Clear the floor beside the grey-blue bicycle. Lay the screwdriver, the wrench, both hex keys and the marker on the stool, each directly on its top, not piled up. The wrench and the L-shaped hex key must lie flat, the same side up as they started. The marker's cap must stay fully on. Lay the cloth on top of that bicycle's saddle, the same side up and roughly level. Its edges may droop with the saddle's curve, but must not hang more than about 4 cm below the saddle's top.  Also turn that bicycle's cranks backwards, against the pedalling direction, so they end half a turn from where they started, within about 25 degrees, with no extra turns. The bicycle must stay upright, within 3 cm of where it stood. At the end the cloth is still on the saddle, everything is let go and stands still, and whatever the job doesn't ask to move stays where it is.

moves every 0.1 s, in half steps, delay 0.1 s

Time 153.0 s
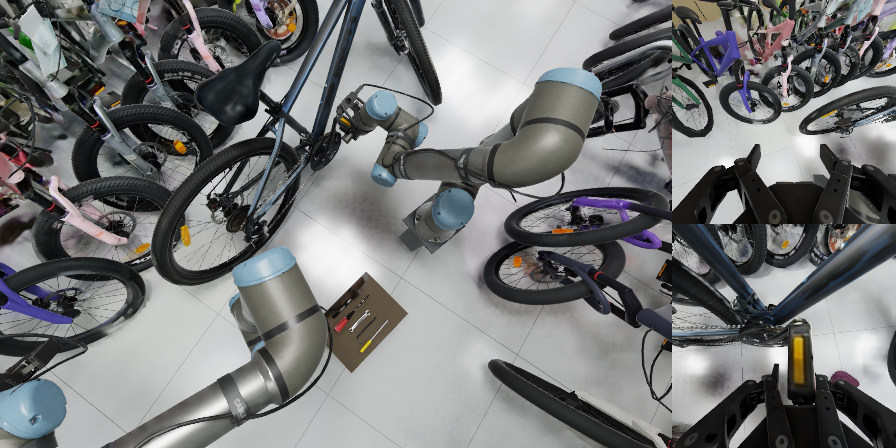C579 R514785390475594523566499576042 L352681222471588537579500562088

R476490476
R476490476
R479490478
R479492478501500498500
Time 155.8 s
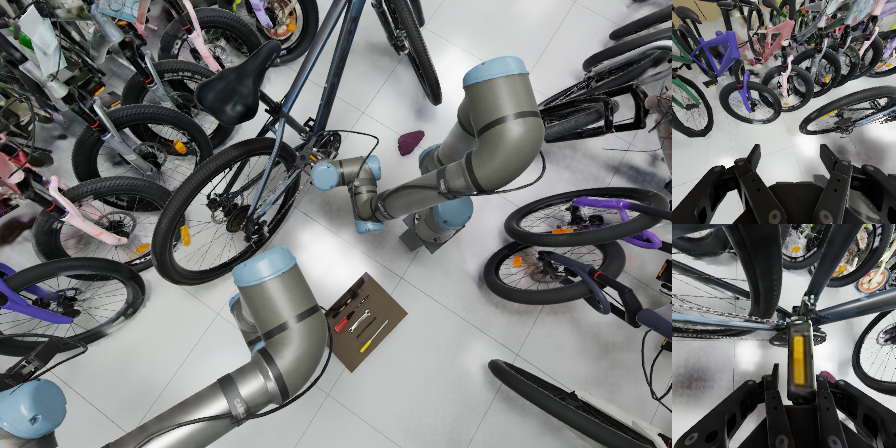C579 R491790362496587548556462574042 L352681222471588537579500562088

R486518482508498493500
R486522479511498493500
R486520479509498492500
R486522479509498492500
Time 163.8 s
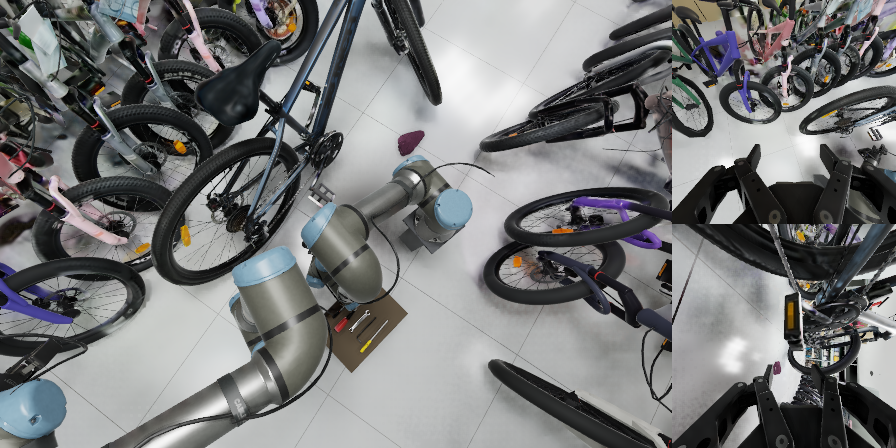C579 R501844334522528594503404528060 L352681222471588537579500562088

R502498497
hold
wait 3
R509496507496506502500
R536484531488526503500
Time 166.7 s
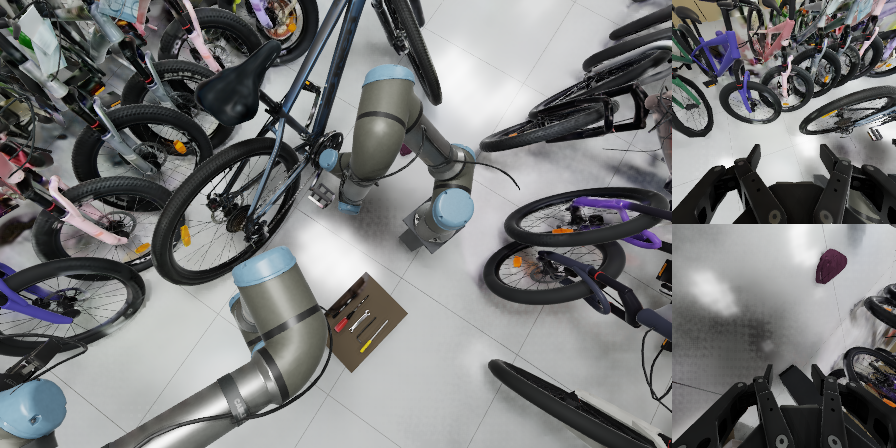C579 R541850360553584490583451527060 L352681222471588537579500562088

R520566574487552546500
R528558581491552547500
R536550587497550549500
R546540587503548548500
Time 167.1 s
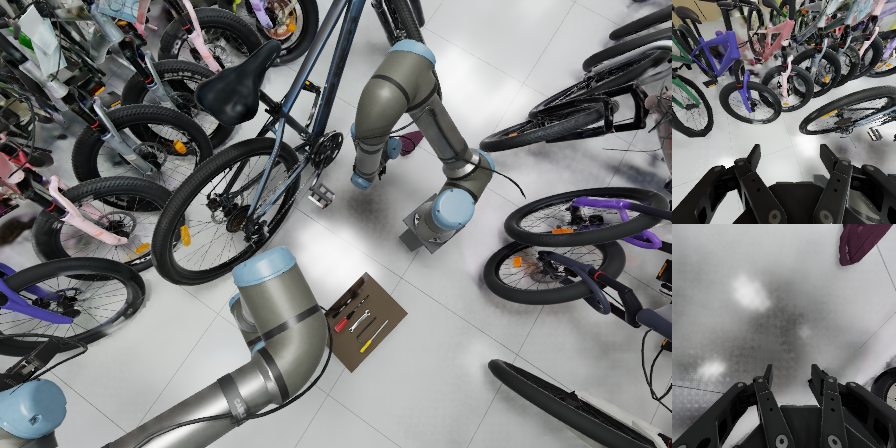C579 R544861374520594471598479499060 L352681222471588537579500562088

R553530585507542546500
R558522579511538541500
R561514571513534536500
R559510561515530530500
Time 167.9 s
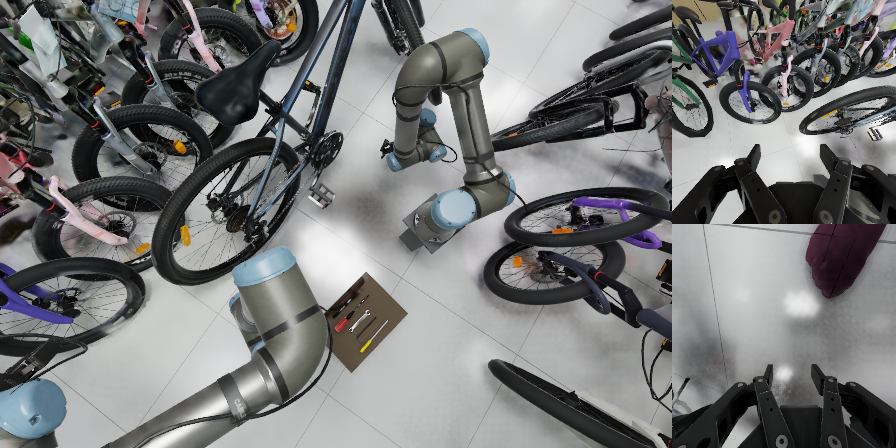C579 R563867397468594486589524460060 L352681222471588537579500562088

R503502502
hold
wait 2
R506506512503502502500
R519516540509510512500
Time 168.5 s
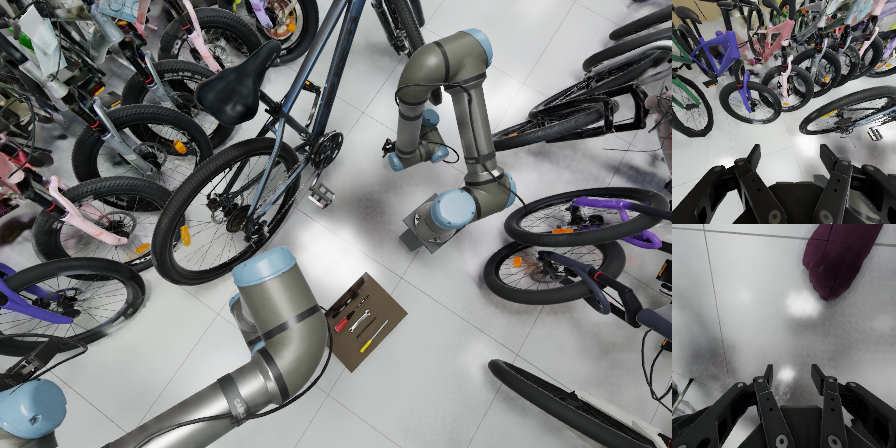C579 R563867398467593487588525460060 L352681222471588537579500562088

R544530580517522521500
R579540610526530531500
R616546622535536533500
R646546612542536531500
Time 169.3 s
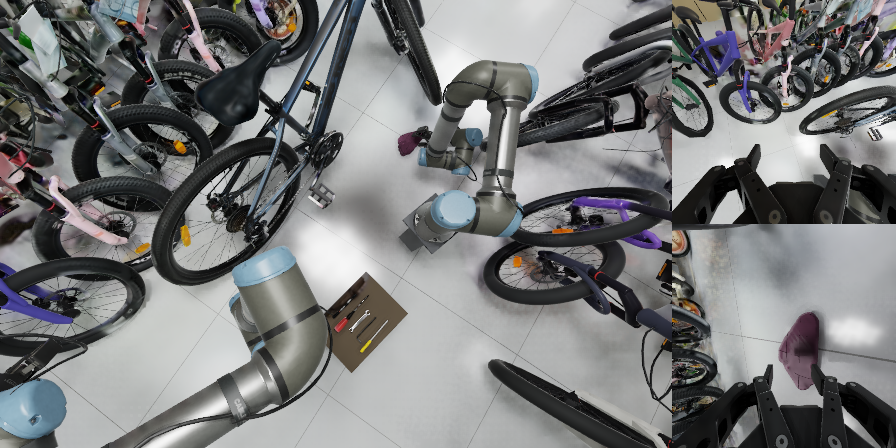C579 R601880429445575537558566453060 L352681222471588537579500562088

R540508504510508503500
R510502500
R500500500
hold
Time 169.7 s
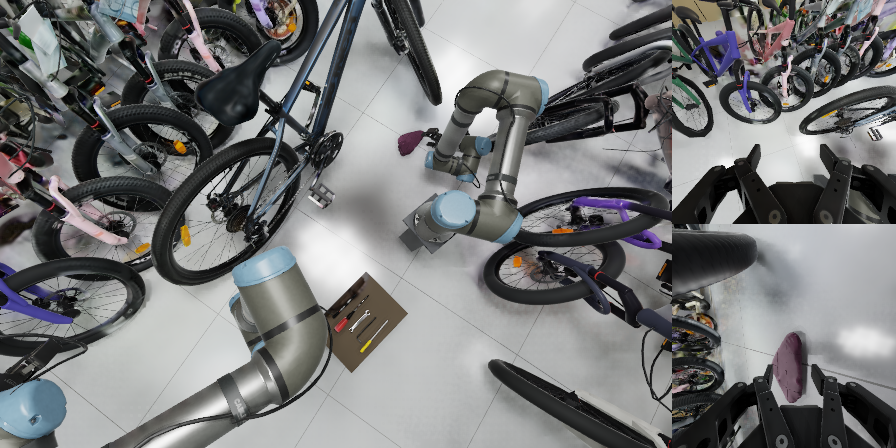C579 R609881430445571545554571455060 L352681222471588537579500562088

hold
R497508508500498500490
R494514513500498500490
R491518521500496500491
R492518519
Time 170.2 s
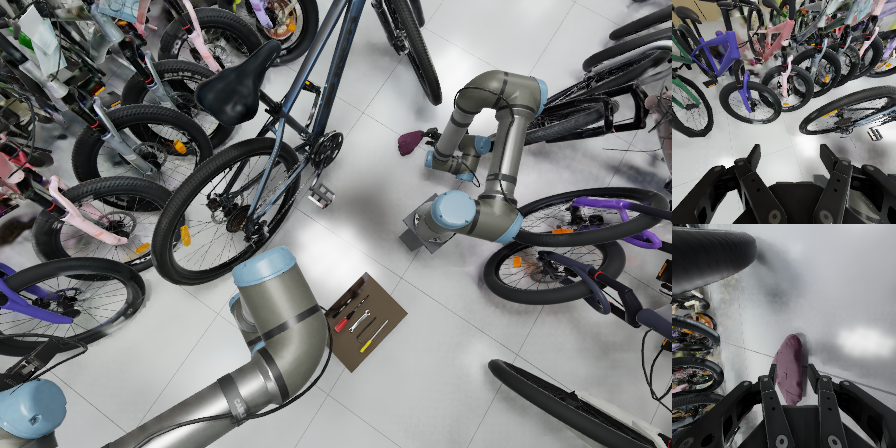C579 R609883432445571545555571455050 L352681222471588537579500562088

R494518521
R495518522
R497516523
R498516522
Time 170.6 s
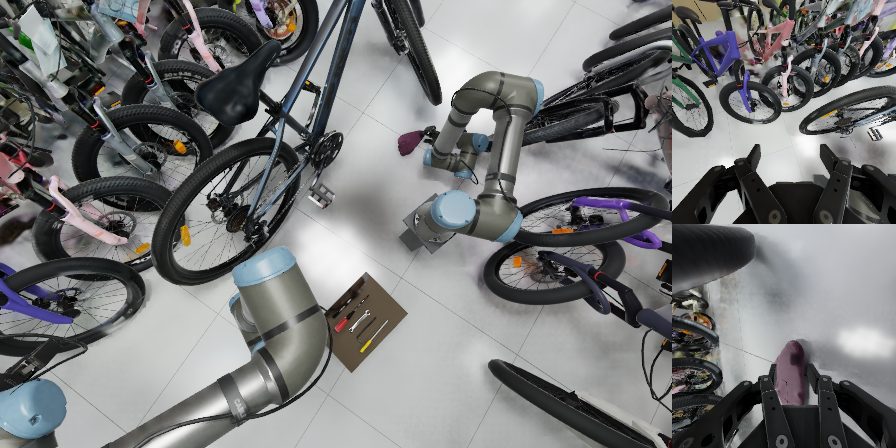C579 R608885435445571544555571456050 L352681222471588537579500562088

R499510514
R499510512
R496512512
R494514513
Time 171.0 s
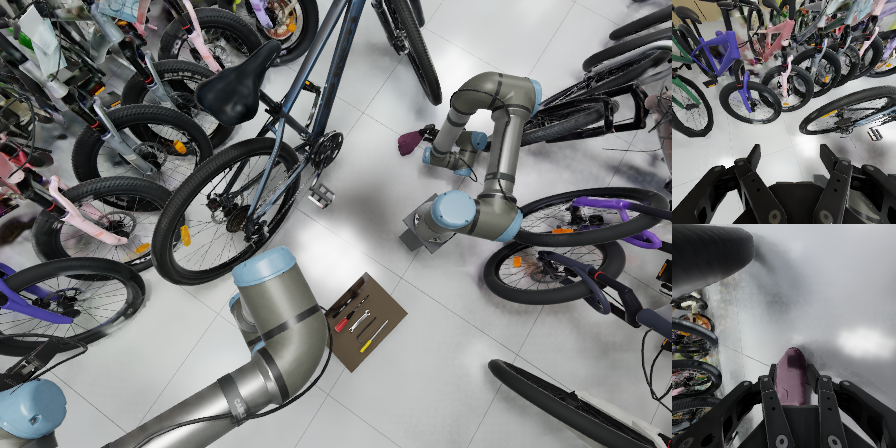C579 R608887438445571544555571456050 L352681222471588537579500562088

R497510508
R496506505
R495506503
R495506503
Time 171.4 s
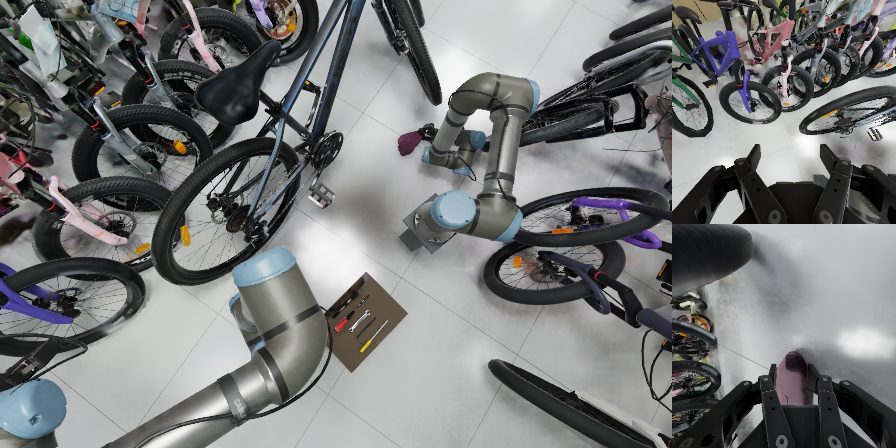C579 R607889440445571544555571456050 L352681222471588537579500562088

R497504500
R500502500500500500460
R500502500500500500460
R500502500500500500460
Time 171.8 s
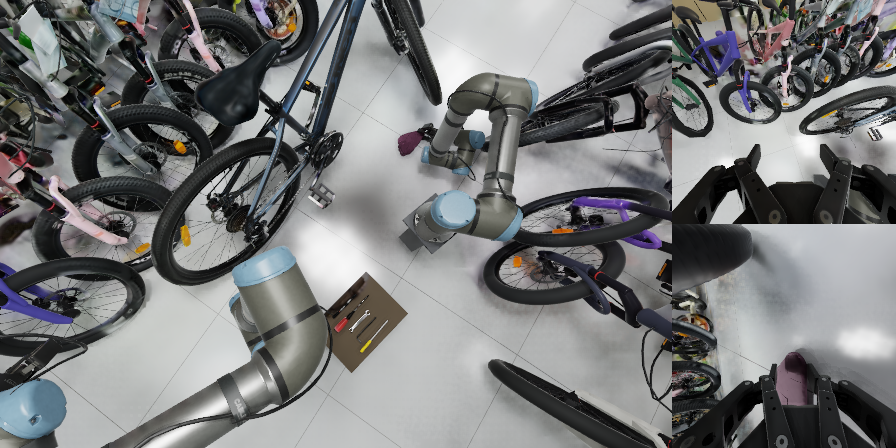C579 R607889440445571544555571456039 L352681222471588537579500562088

R498500499500500500470
R497490498500500500487
R492478497500500500489
R490470497500500500489
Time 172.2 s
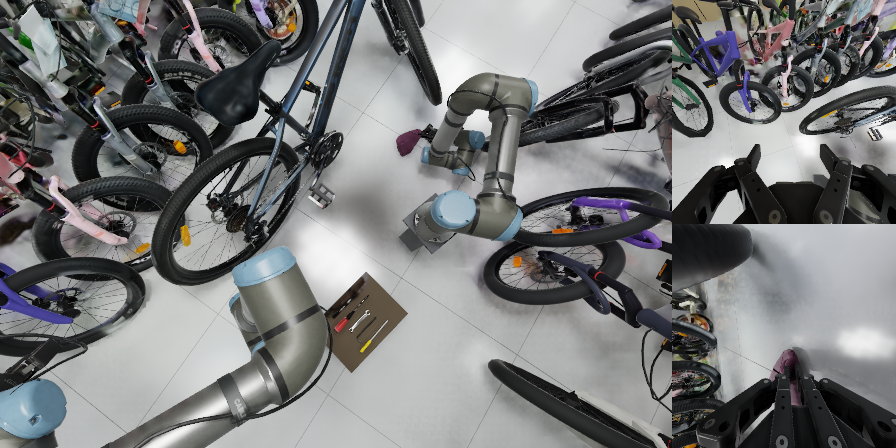C579 R606889440445571544555571456012 L352681222471588537579500562088

R488468499500500500489
R494478501
R499488502
hold
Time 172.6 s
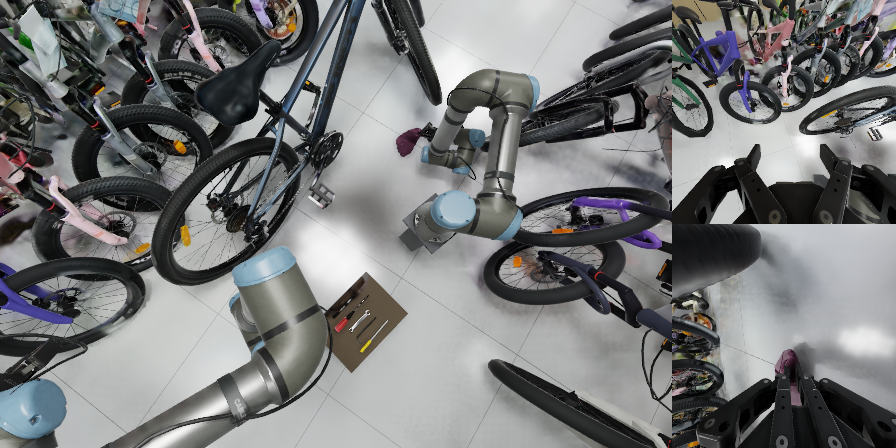C579 R605884439445571544555571455012 L352681222471588537579500562088

hold
R499486502
R494452501500498500490
R487404497500496500490
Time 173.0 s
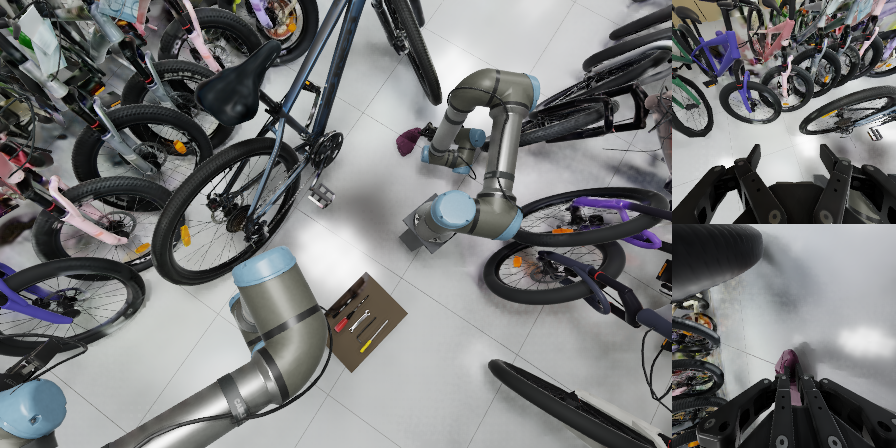C579 R605883439445571544555571456012 L352681222471588537579500562088

R479358488501494498490
R471326472501492498490
R466310453500490500490
R462306432500490500490
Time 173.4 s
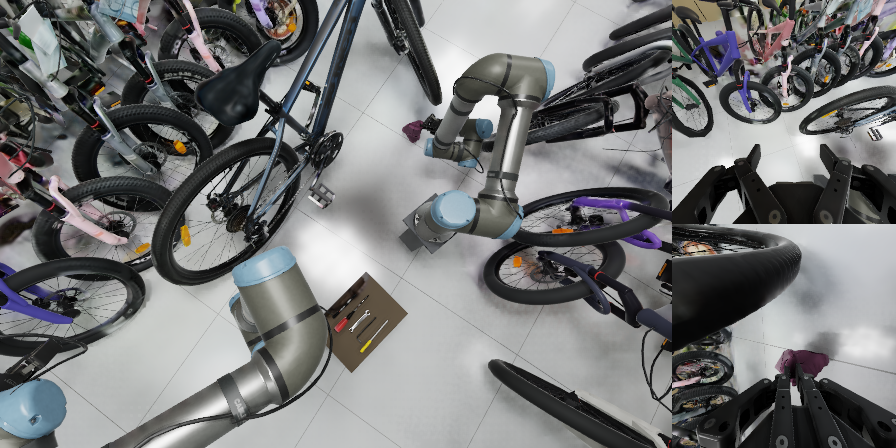C579 R601857436443571542557570458012 L352681222471588537579500562088

R460318415502490501490
R461340403502492501490
R467370406500492500490
R473402418
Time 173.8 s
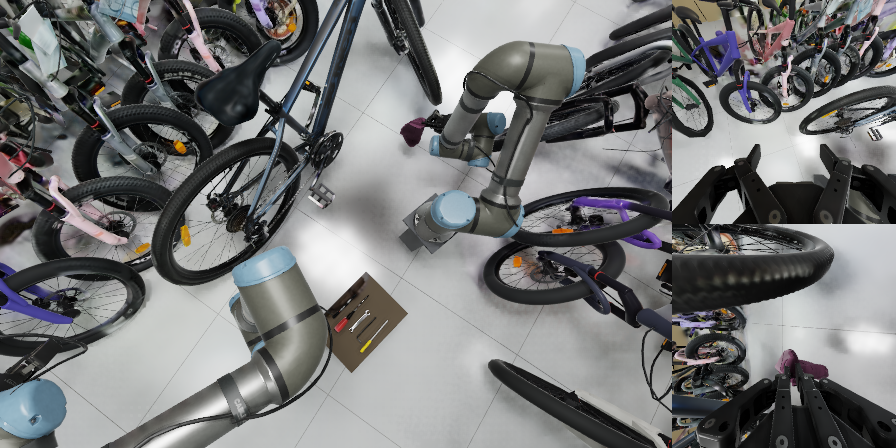C579 R594826420441571539559571461012 L352681222471588537579500562088

R484440446
R491476475
R498494496
hold
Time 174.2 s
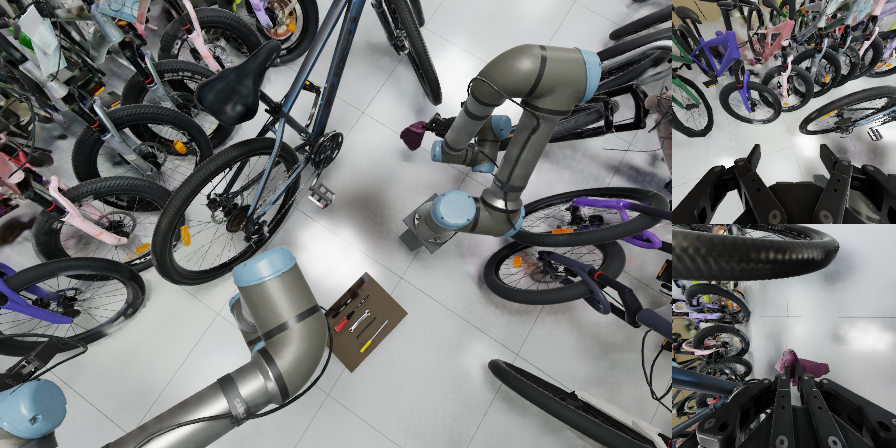C579 R591815412440571538560570462012 L352681222471588537579500562088

hold
hold
R495494503
R478474515500498500490
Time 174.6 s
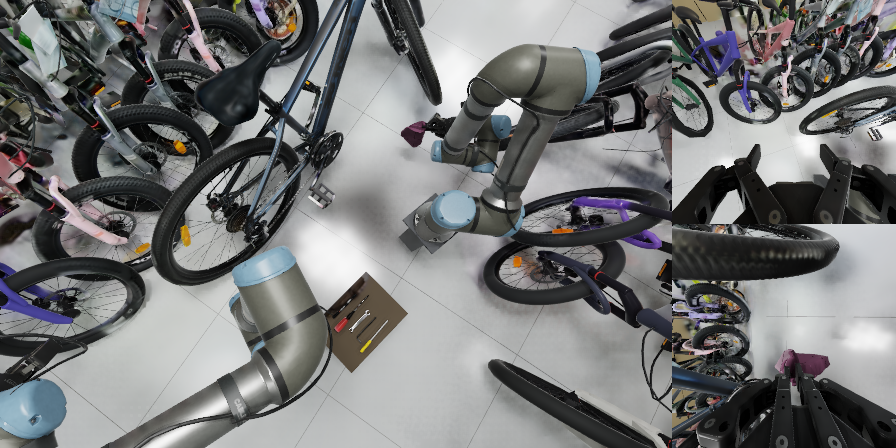C579 R591815412440571537560570462012 L352681222471588537579500562088

R452446531498496499490
R425414543498494496490
R401388545499496494490
R383366535501496496490
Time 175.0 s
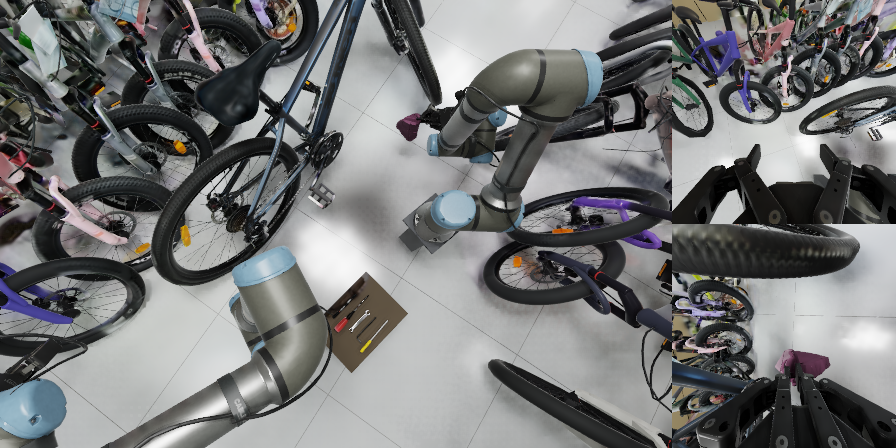C579 R582804417441572535562569463011 L352681222471588537579500562088

R371354521
R369348501502496501490
R376350484
R389360469502498504490
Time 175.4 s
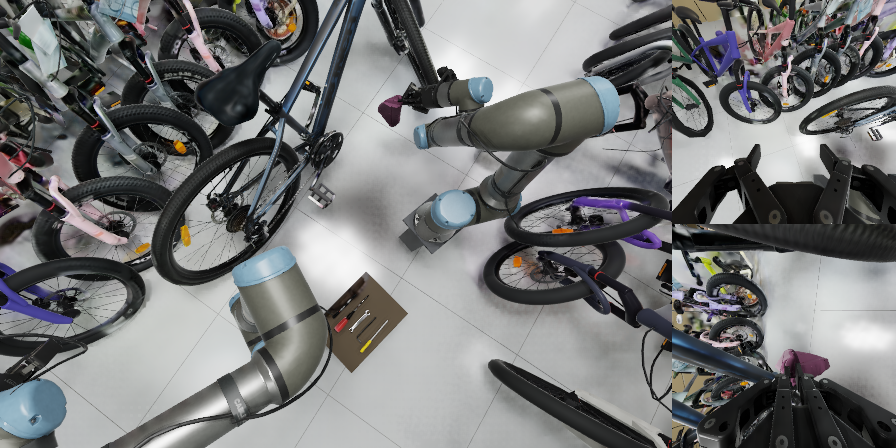C579 R559778420441573534564569464011 L352681222471588537579500562088

R407378463502500507490
R432406464502500507490
R459440475
R483474489
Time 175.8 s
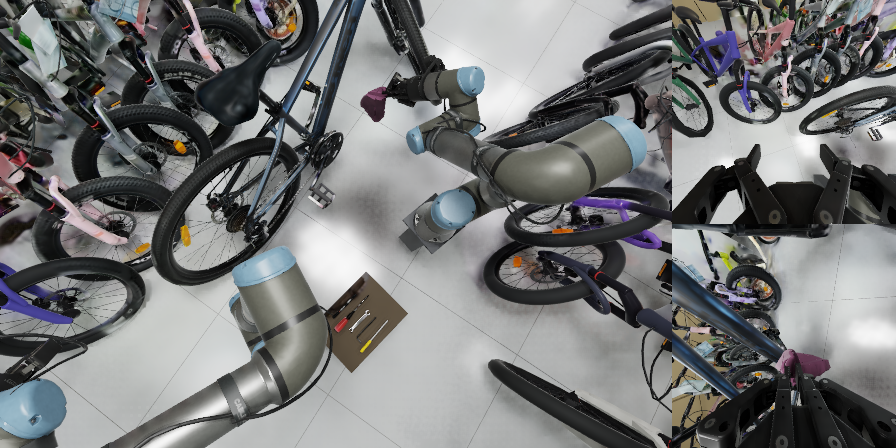C579 R543758413438570535561571465011 L352681222471588537579500562088

R497494498
hold
hold
hold
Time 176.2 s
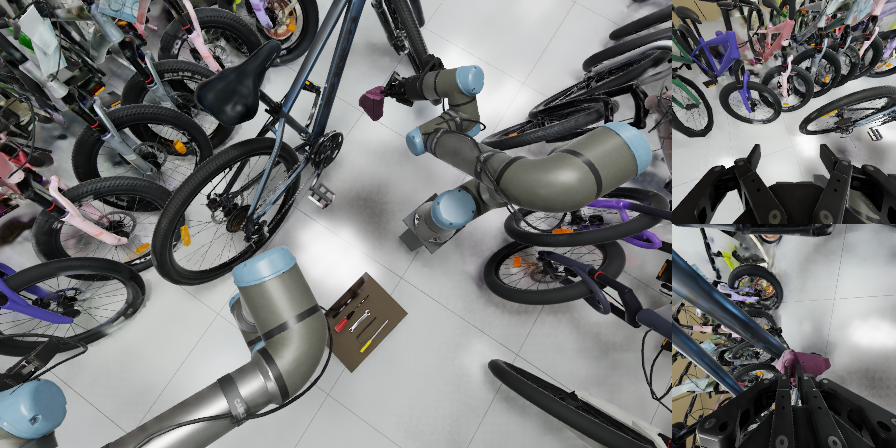C579 R542756413438570535561571466011 L352681222471588537579500562088

R492494501
R472476503500496500490
R439450506501494498490
R409420502501492498490
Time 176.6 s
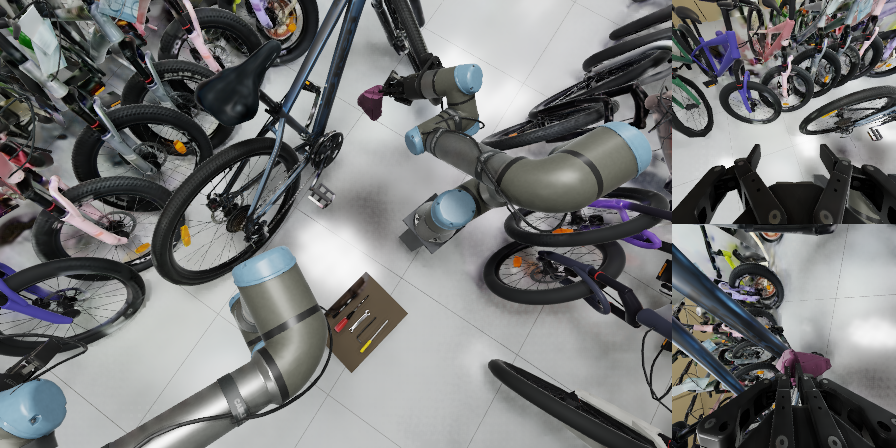C579 R539754413438570534562571466011 L352681222471588537579500562088

R381392490502492497490
R363364474504490498490
R352338449504490498490
R355314422504488501490
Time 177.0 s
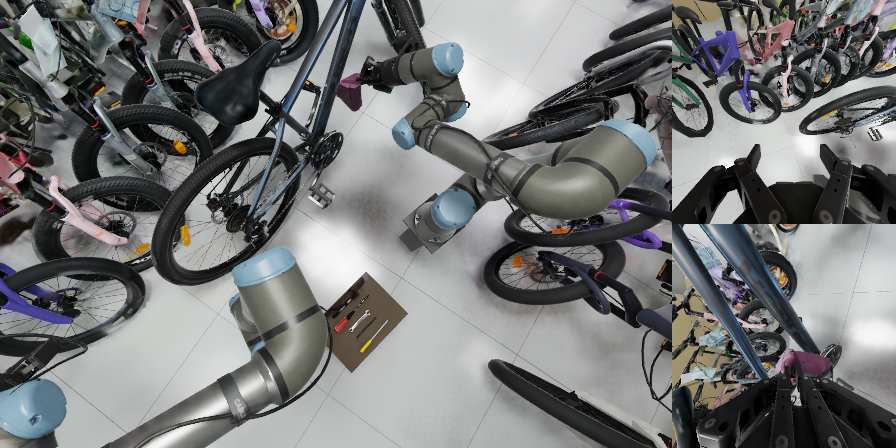C579 R518733410437571532565571471011 L352681222471588537579500562088

R368294393505488504490
R393284370505488507490
R421280354504488508490
R458282350504488511490
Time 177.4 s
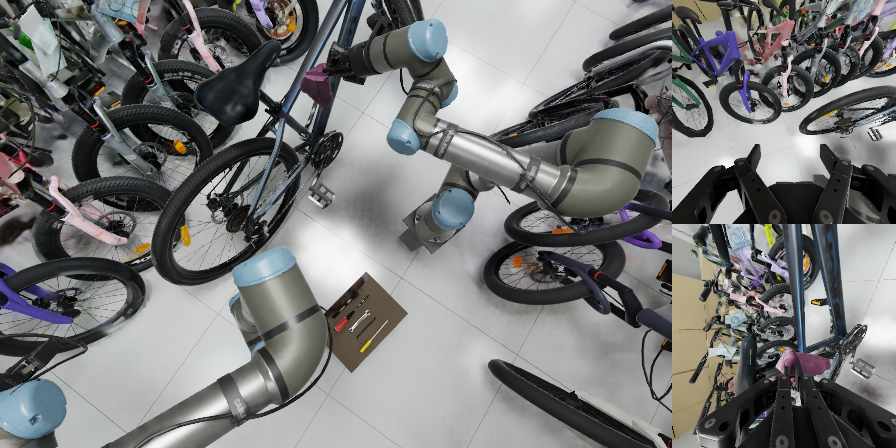C579 R495696391433569529565573478011 L352681222471588537579500562088

R493292354503488512490
R523310368500490513490
R544332389499490512490
R555360414499492512490
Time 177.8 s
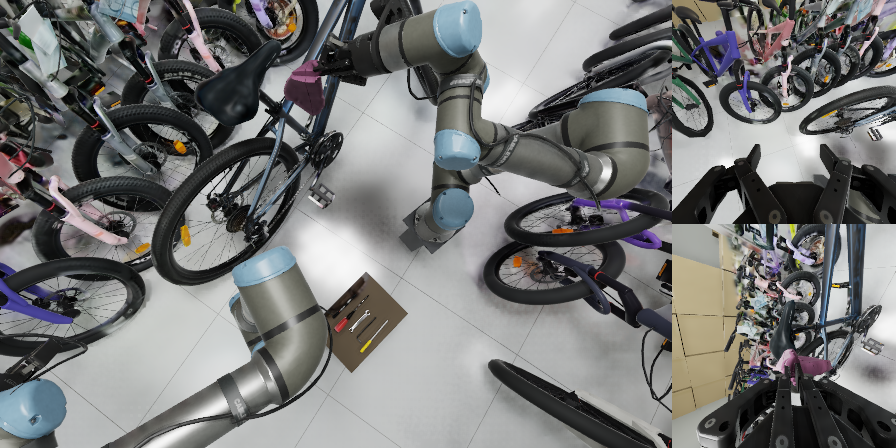C579 R494660365427563525561577483011 L352681222471588537579500562088

R555388439499492512490
R547420460498494509490
R530452478498496506490
R515480491
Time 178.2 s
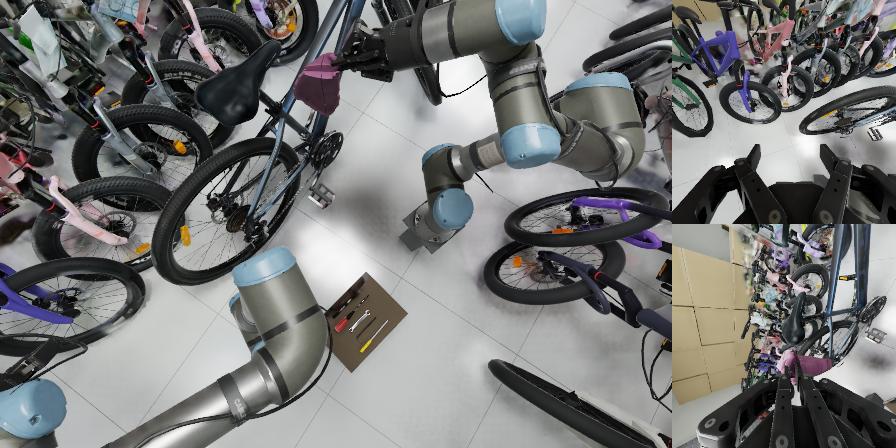C579 R503640354422559521557581485011 L352681222471588537579500562088

R504494498
hold
hold
hold
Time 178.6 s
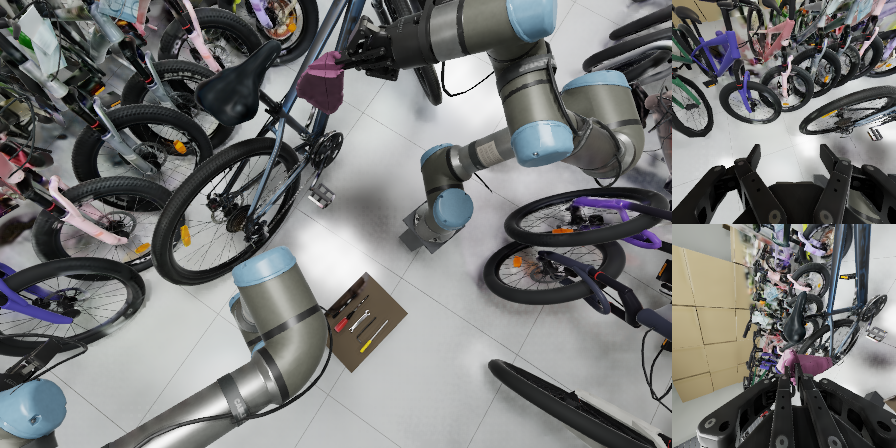C579 R504639354421558520556581485011 L352681222471588537579500562088

R484500500
R443502501502506501490
R384510505503512502490
R331522507503518505490
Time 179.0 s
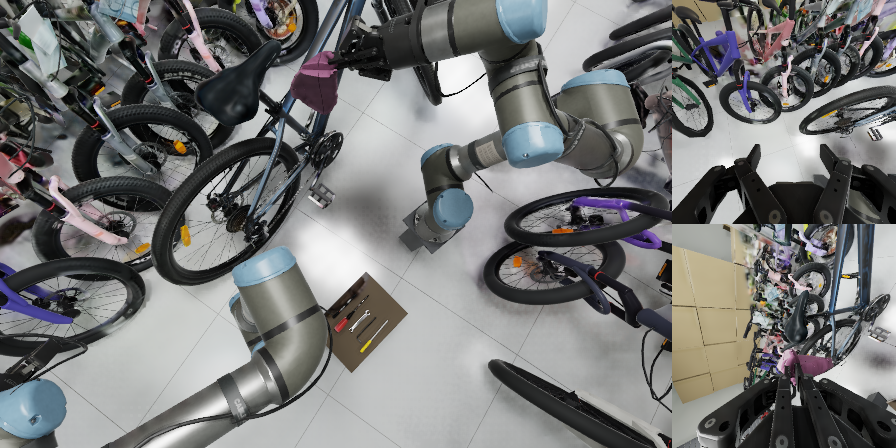C579 R498639354421558522555582485011 L352681222471588537579500562088

R296542507503520505490
R277564502504522508490
R274584500504522508490
R286600497505522509490
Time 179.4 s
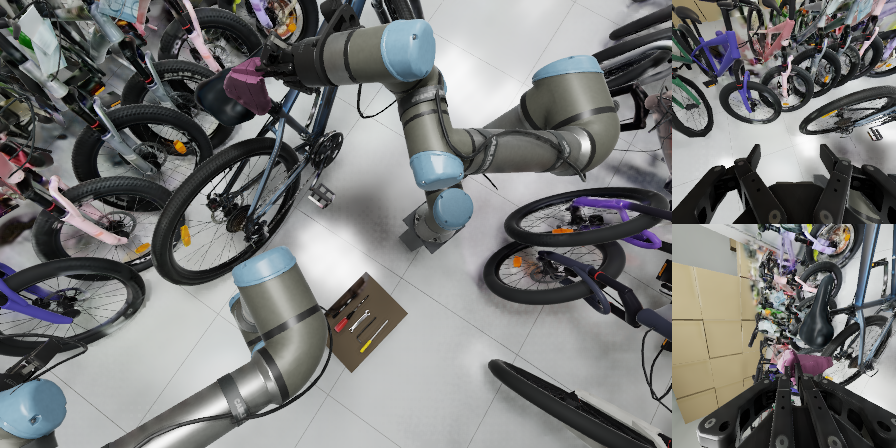C579 R461647355422553533549585480011 L352681222471588537579500562088

R313608495504522508490
R347606494504520508490
R386590497502516507490
R430560496502508504490
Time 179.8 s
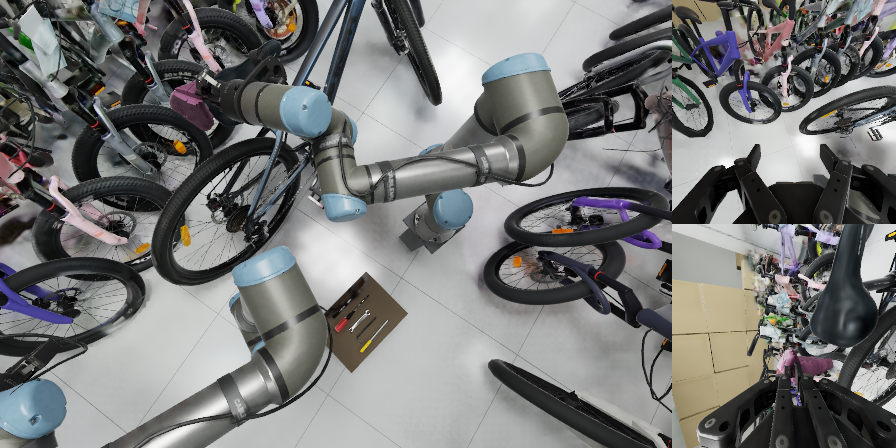C579 R429665354425548545542588476011 L352681222471588537579500562088

R471528498
R493508499
hold
hold
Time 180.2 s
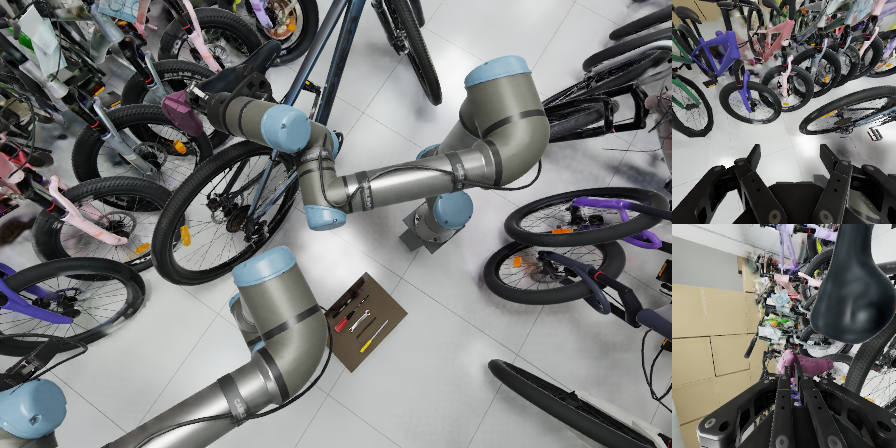C579 R422671354425547547540588475011 L352681222471588537579500562088

hold
R507506508
R512510517500502500490
R520514523
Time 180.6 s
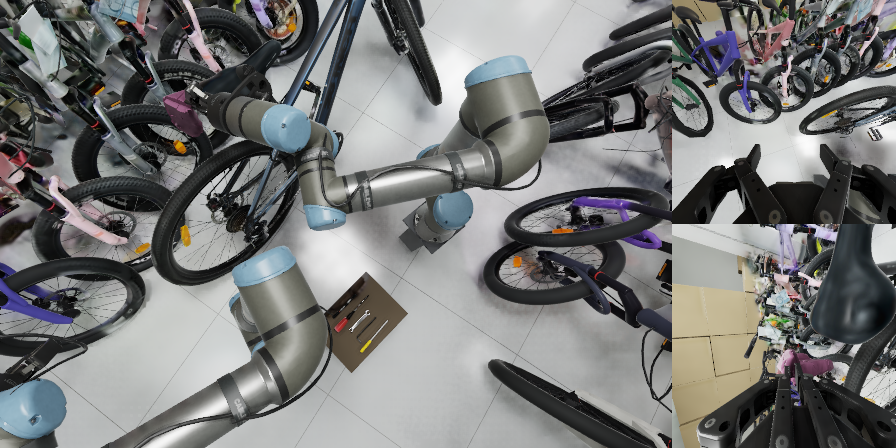C579 R423671354425547547540588475011 L352681222471588537579500562088

R519512525
R520514523498502499490
R517514524
R518514522
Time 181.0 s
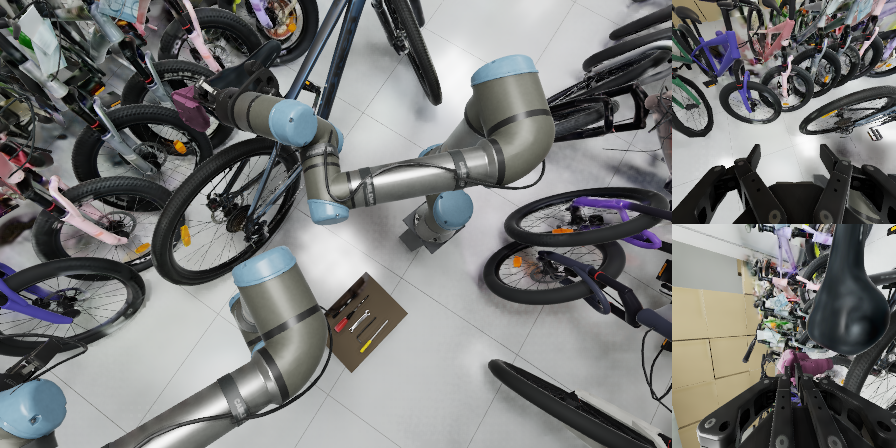C579 R426674359426547548540588475011 L352681222471588537579500562088

R519514525
R520514523500502500490
R520514523
R518512522
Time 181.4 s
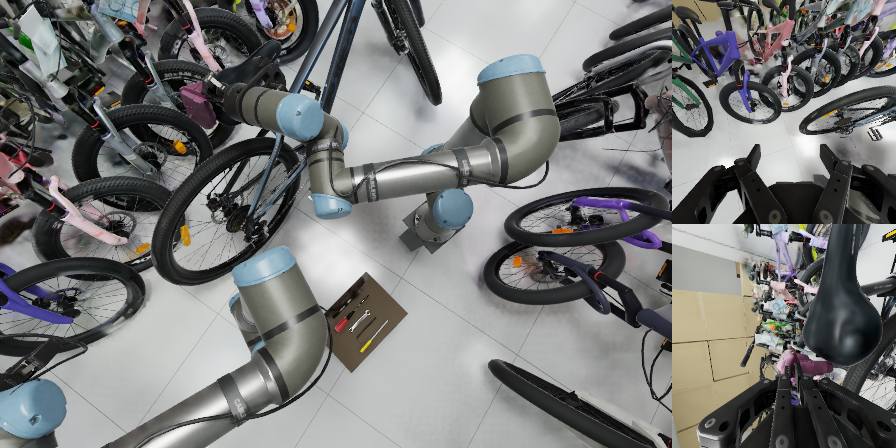C579 R429676363426548548540588474011 L352681222471588537579500562088

R519512525498502499490
R519512525
R520514523
R520514523500502500490
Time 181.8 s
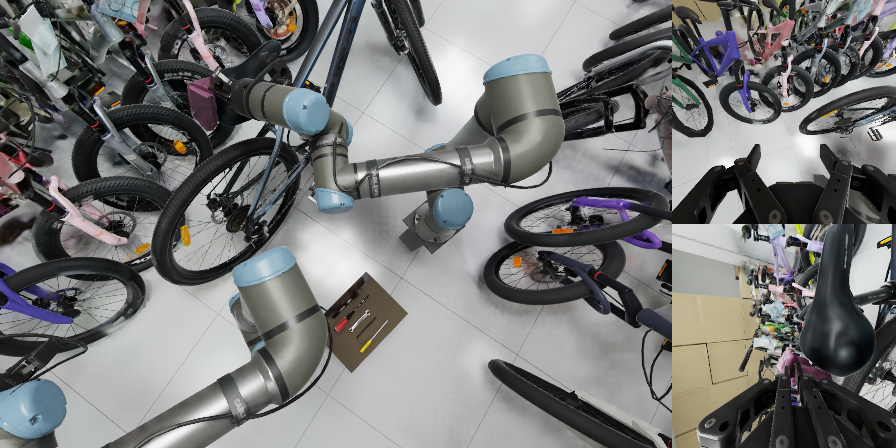C579 R432678367427548548540587473011 L352681222471588537579500562088

R518514522
R517514524
R517514524501502498490
R519512525
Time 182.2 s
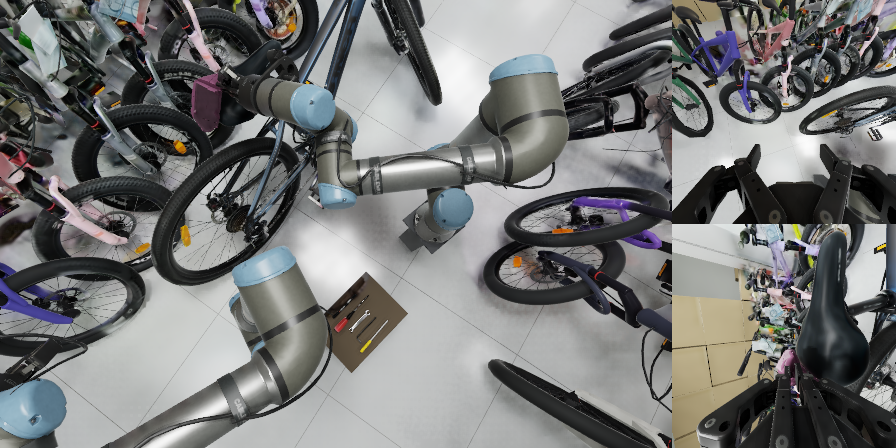C579 R436681371428548549540587473011 L352681222471588537579500562088

R520512523
R520514523498502499490
R518514522
R519514525
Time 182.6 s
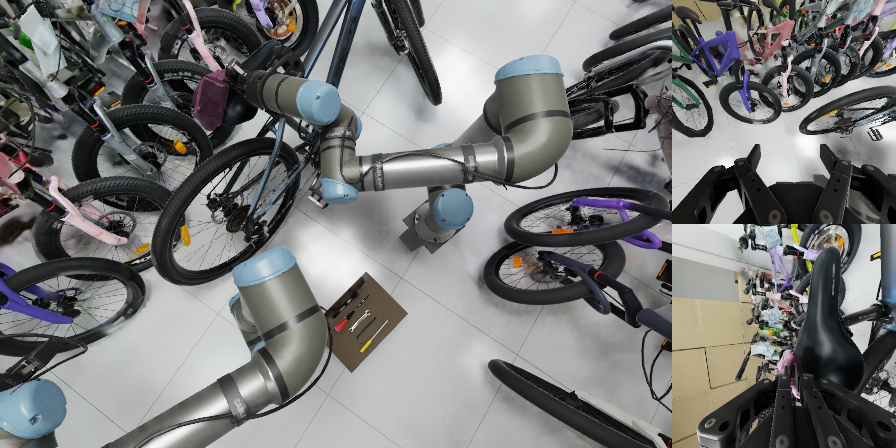C579 R439683375429549550540587472011 L352681222471588537579500562088

R519514525
R520514523500502500490
R518512522
R520514523
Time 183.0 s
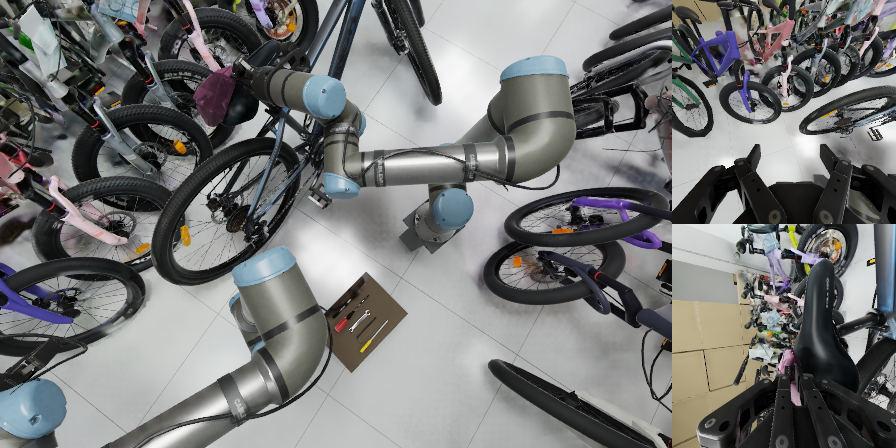C579 R442685380429549550540587472011 L352681222471588537579500562088

R519514525500502500490
R520514523
R518512522
R518514522498502499490
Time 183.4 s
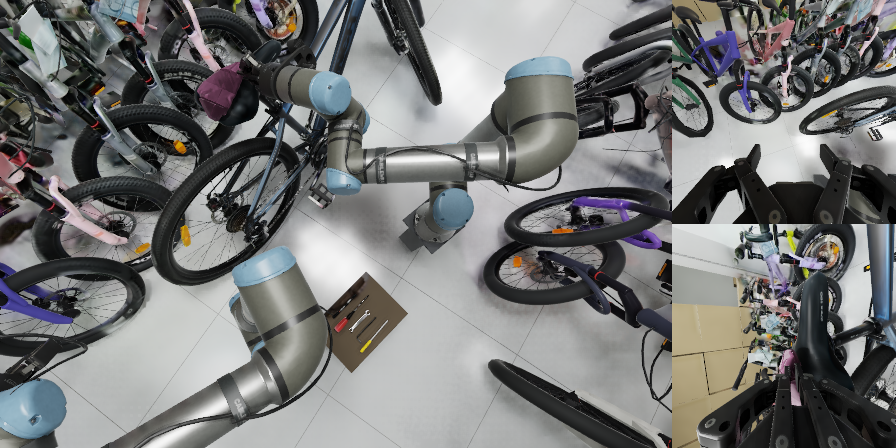C579 R445688384430549551540587471011 L352681222471588537579500562088

R518514522
R513508516
R512508514
R512508514
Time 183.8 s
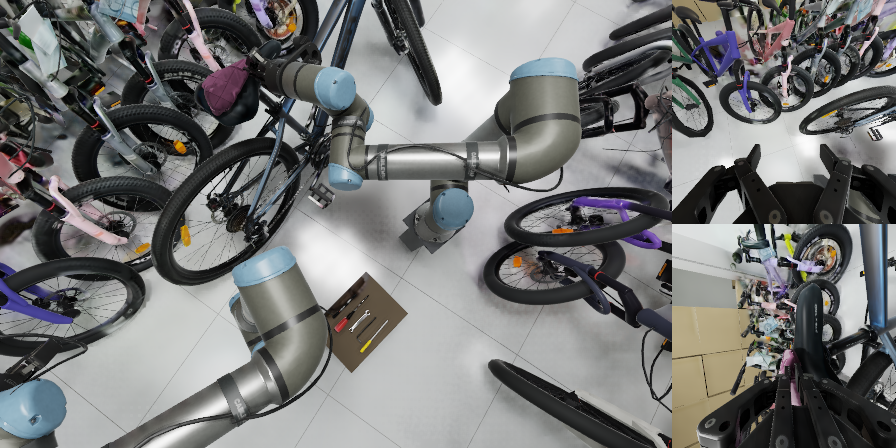C579 R448690387430550552540587470011 L352681222471588537579500562088

R513510516
R509504507500502500520
R504498501500502500520
R507494495500502500520
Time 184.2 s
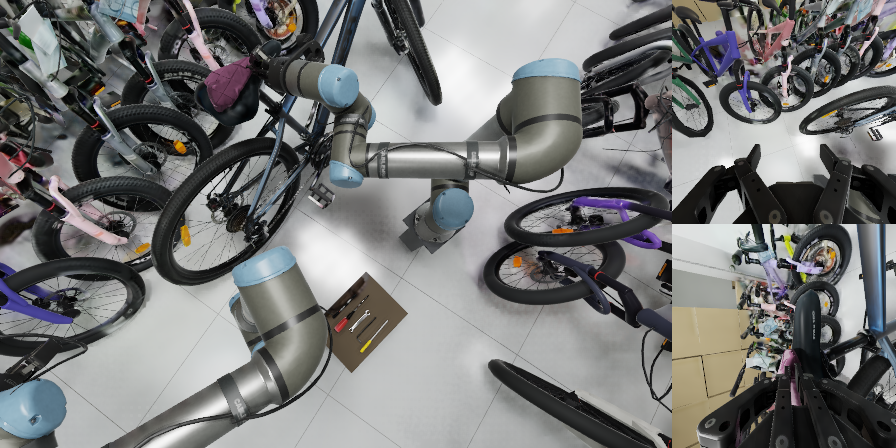C579 R449691389431550552540587470017 L352681222471588537579500562088

R509492492500500500508
R511492493
R512494491
R514492488
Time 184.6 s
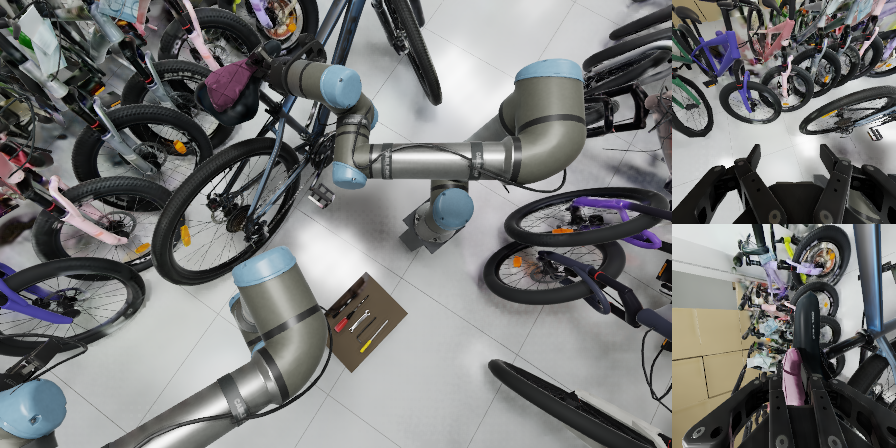C579 R451689389431550552540587470031 L352681222471588537579500562088

R516486487
R516484490
R511480493
R508476493
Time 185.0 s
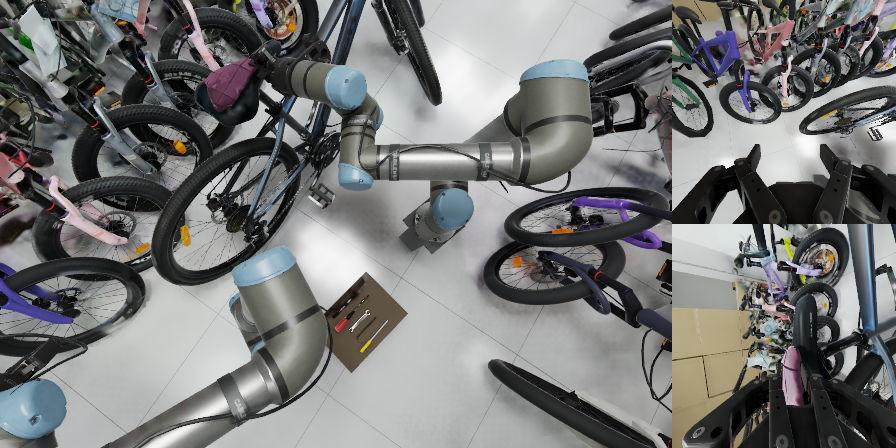C579 R453687387431550552540587470031 L352681222471588537579500562088

R502484497
R501492498
hold
hold
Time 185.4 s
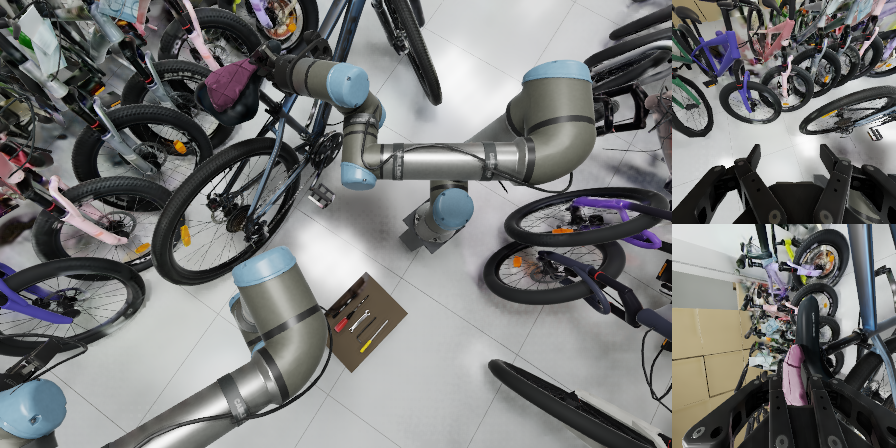C579 R454685386431550552540587470031 L352681222471588537579500562088

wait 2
R547492521
R647476559
R739466578
R723474559
R618490522
